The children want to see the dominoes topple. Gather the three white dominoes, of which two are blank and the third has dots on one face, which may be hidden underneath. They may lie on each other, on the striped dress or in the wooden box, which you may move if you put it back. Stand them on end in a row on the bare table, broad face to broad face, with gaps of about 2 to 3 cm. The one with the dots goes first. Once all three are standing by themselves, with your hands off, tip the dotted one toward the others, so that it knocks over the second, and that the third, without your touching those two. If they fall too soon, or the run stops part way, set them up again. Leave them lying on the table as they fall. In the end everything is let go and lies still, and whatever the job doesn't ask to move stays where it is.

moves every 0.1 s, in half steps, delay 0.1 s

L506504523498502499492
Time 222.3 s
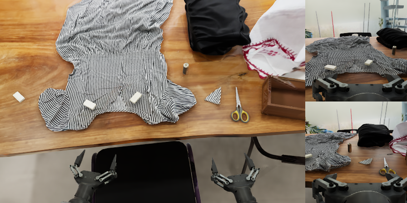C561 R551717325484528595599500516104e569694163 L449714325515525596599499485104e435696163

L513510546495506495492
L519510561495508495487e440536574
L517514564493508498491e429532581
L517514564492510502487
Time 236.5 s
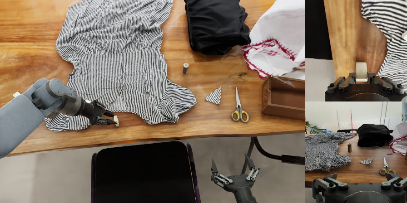C561 R551717325484528595599500516104e569694163 L455737361556582511483499598025e384638276

L500512498
L498512499
L498512499
L500500500
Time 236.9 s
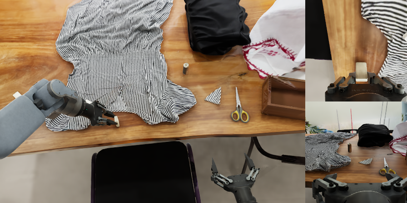C561 R551717325484528595599500516104e569694163 L455738362556582511483499598025e384639276

L500500500
hold
hold
hold
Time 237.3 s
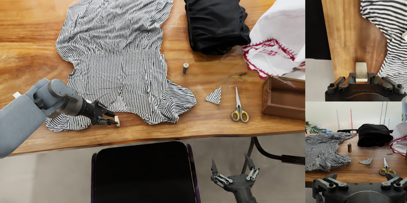C561 R551717325484528595599500516104e569694163 L455738362556582511483499598025e385639276

hold
L498502499500500500521
L498502499500500500521
L500500498500500500516
L500500500500500500505
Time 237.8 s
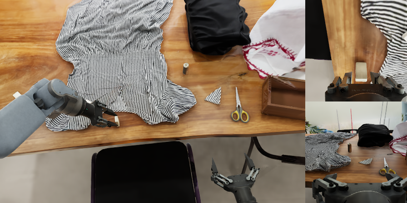C561 R551717325484528595599500516104e569694163 L455738362556582511483499598042e385639276

hold
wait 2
L491478498
L483458496502498500500
L478458501502480500500
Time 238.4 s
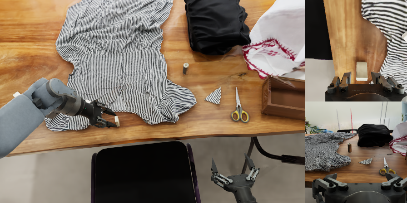C561 R551717325484528595599500516104e569694163 L454736361556582511482499598045e383638275

L484472502502466500500
L486476501501466498500
L482474502501466498500
L466478506502464500500
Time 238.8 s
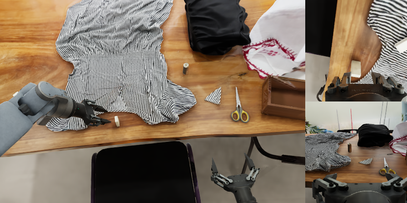C561 R551717325484528595599500516104e569694163 L448730363552582525459498591045e376635266

L460480505502466500500
L453482509504464499500
L449482512504464499500
L445486511501466498500
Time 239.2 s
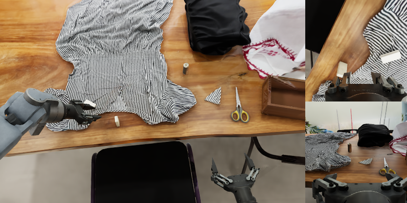C561 R551717325484528595599500516104e569694163 L437727365542582539436496577045e371635257

L444486514501468498500
L440490515502468500500
L440490515502468500500
L440492515500470500500
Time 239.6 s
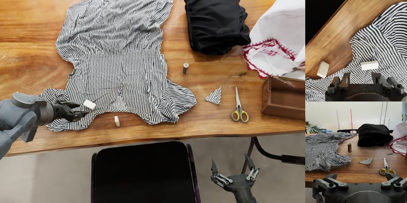C561 R551717325484528595599500516104e569694163 L424725368532581550419496558045e368635251

L438492515500472500500
L438494517502472500500
L432496518502470500500
L434498518502470500500
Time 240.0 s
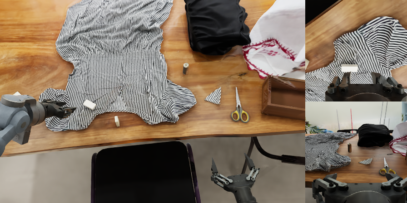C561 R551717325484528595599500516104e569694163 L411724371521580556408496540045e366636248

L432496518502470500500e497490497
L432498516502470500500e500490500
L428500517502470501500
L430502517502470500500
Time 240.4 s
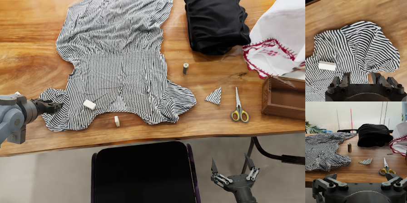C561 R551717325484528595599500516104e569694163 L398724375508580560402496519045e366635247

L432504516502470500500
L435500520502470500500
L437504519502470500500
L435504522502468500500
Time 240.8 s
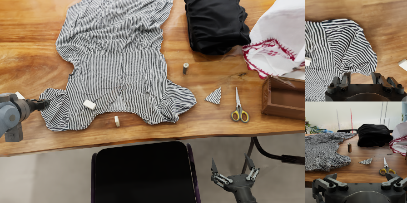C561 R551717325484528595599500516104e569694163 L383725378495579561400496496045e367636249

L435508520502468500500
L435506520504466499500
L432510518504464499500
L439512519502462500500
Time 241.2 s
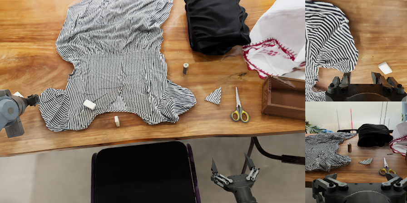C561 R551717325484528595599500516104e569694163 L370727381480578559404497472045e369638252

L446512517502464500500
L468506512502478500500
L471508507502478500500
L469510509501474498500
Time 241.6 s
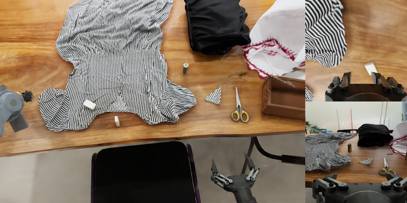C561 R551717325484528595599500516104e569694163 L360729383468578554412497452045e372641258

L478512510501478498500
L477508508502478500500
L481510505502478500500
L490508509502480500500
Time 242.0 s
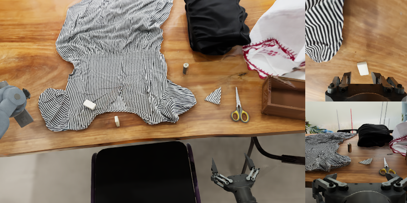C561 R551717325484528595599500516104e569694163 L356732384460578549422499438045e375644262

L489508505502482500500
L493508504502484500500
L492512502502482500500
L495512505502484500500
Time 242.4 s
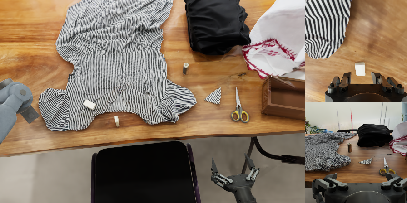C561 R551717325484528595599500516104e569694163 L353734385454577544430499428045e378646266

L499506504502492500500
hold
hold
hold
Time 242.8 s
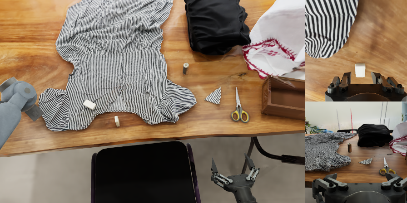C561 R551717325484528595599500516104e569694163 L353735386452577542434500425045e380647269

L497502503
L493508506
L496508507
L498508507
L494510508
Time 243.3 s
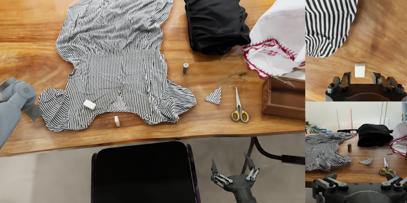C561 R551717325484528595599500516104e569694163 L352736387452577542434500425045e381648269

L496510507
L496510507500498500500
L496512507
L497510505
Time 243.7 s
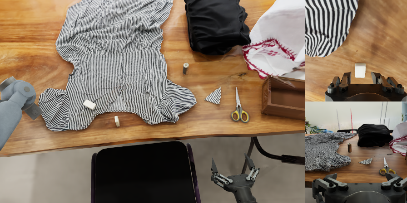C561 R551717325484528595599500516104e569694163 L351738388451577542435500424045e383649271

L495510505
L496512507
L497512505500500502500
L495512503
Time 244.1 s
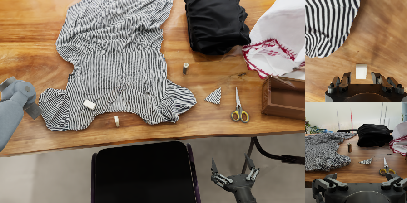C561 R551717325484528595599500516104e569694163 L350740389451576542435501424045e384650272

L497514505
L497512503
L494512501
L499510502
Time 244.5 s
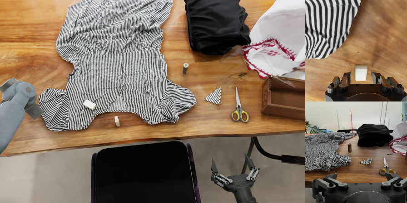C561 R551717325484528595599500516104e569694163 L349741390451576542436501423045e385651273

L500508502
L500504502498502500469
L500502500498502500469
L502500500500500500478
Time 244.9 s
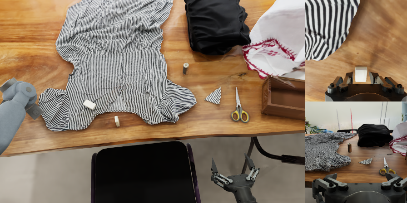C561 R551717325484528595599500516104e569694163 L348742390451576542435501424030e386651274

L502500500500500500490
L502500500500500500490
L500500500500500500490
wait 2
L504482499498496492490
L506464499498492484490
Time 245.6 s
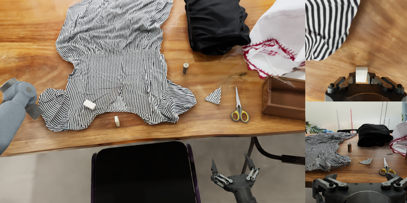C561 R551717325484528595599500516104e569694163 L349742390451577541436501423025e386651274

L516452498498486476490
L529454493496482468490
L544454494496482468490
L545452489497482470490
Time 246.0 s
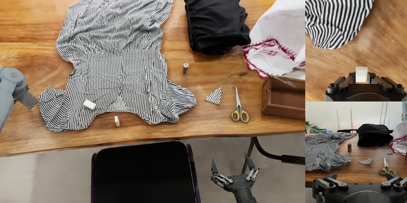C561 R551717325484528595599500516104e569694163 L354735388463586534445509417025e385647274

L553456487497484472490
L557458488498486474490
L563464487498486474490
L563466487498488476490
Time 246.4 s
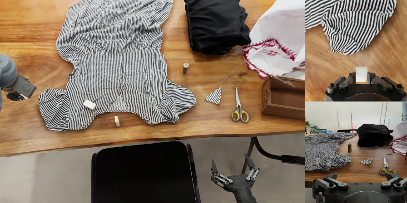C561 R551717325484528595599500516104e569694163 L365727384478594527458516411025e384645274

L562468485497488478490
L564470485497488478490
L565472487497490478490
L564474485497490478490
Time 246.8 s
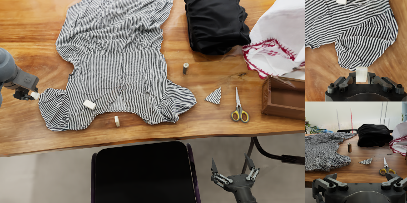C561 R551717325484528595599500516104e569694163 L378722380491597522469519407025e383644273

L567476486497490478490
L566480484497490478490
L566486482495490479490
L566486482495490479490e492488494
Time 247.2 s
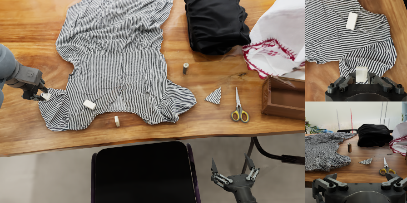C561 R551717325484528595599500516104e569694163 L392718376505598519480520404025e382644272

L568488482497490478490e490486492
L561490481495490481490
L565496480495492481490
L570498481495492479490
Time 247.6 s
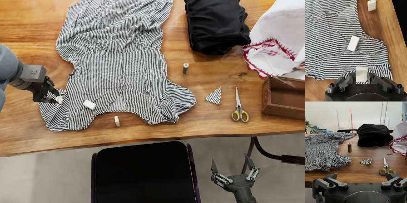C561 R551717325484528595599500516104e569694163 L406716372519597516490518402025e380643270

L570500481495492479490
L568502482495490479490e494498491
L568506482494490477490e491498490
L561510481494492477490
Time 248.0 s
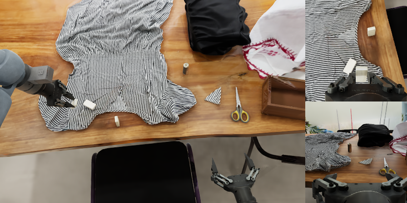C561 R551717325484528595599500516104e569694163 L421716368534593514500515401025e379645269

L563516481494492477490
L563518481494492475490
L564520483493492473490
L560526484493490473490
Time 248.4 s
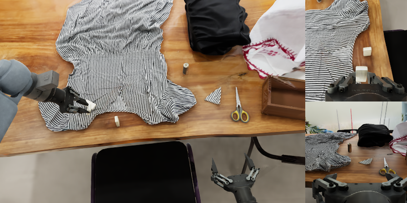C561 R551717325484528595599500516104e569694163 L434719364550586512508509401025e379648266

L556532486494492468490
L551534488496494468490e503528489
L525526494497494480490e501516494
L511528495498494482490
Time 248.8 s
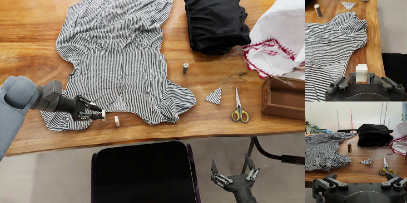C561 R551717325484528595599500516104e569694163 L446725361566574512514504401025e379655264

L510528500499494478490
L506534499497496480490
L503516503499496488490
L499512504
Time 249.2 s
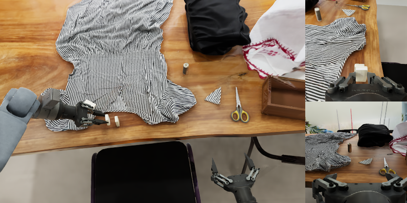C561 R551717325484528595599500516104e569694163 L448731360575565513517500401025e381659263

L499510506
L499512504
L499514504
L499516502
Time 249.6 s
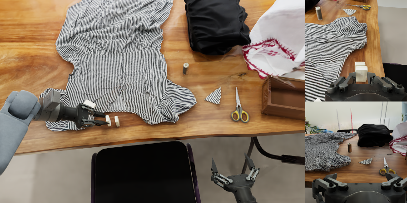C561 R551717325484528595599500516104e569694163 L448733360576564513517500402025e381661263

L499516502
L499512502
L499506502
hold
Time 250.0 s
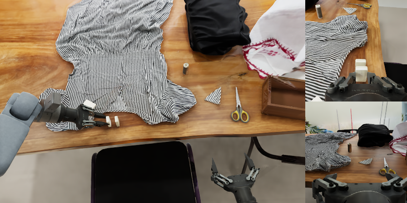C561 R551717325484528595599500516104e569694163 L448735360576564514518500402025e382662264

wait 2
L496504499
L493506496
L491506496
L489504497
L491504498
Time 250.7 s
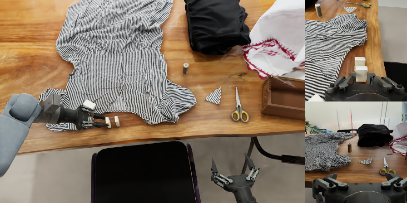C561 R551717325484528595599500516104e569694163 L447736360576564514518500402025e382662263

L494506499
L498508500
L500508500
L500508498
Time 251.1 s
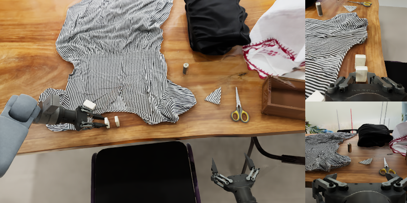C561 R551717325484528595599500516104e569694163 L446737360576564514518500402025e382662263

L498510499
L500510498
L500500500
hold
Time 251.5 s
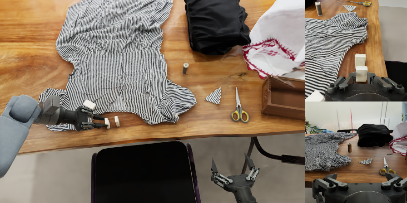C561 R551717325484528595599500516104e569694163 L446738360576563514518500402025e382662263

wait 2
L504500501
L508500500
L506500501
L504500501
L502500500502500500521
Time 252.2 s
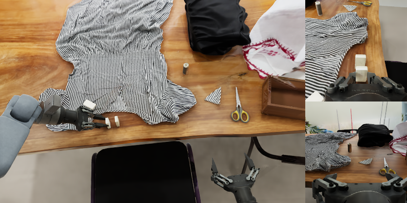C561 R551717325484528595599500516104e569694163 L447738360576564514518500402025e383662264

L502500500502500500521
L502500500500500500516
L500498502500500500505
hold
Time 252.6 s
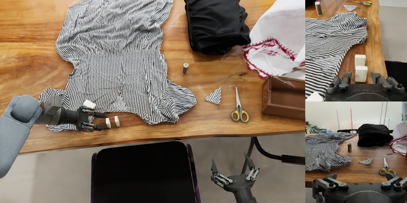C561 R551717325484528595599500516104e569694163 L447738360576564514518500402044e382663263

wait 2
L487480497
L476460495
L471456501504508516500
L479464505507514527500
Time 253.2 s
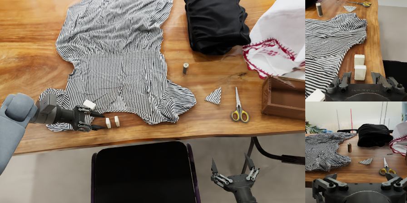C561 R551717325484528595599500516104e569694163 L443735359574566513517501401045e381660263

L489468507507518531500
L483480506507516531500
L487482513507516531500
L487488515506516532500
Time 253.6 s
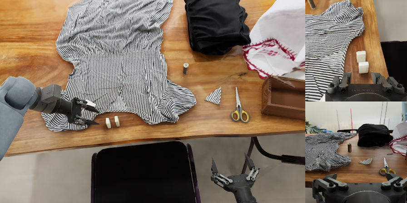C561 R551717325484528595599500516104e569694163 L439730361558581510505508400045e380653266

L493488520506516532500
L489492521506514532500
L489494523506514532500
L489496523506514534500e521460536
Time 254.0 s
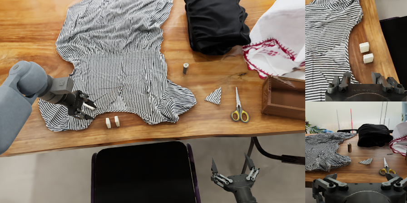C561 R551717325484528595599500516104e569694163 L435728365538592508492512401045e384648273

L492496525506514534500e525458537
L488496526506516534500
L491498523506514532500
L489502523506512532500
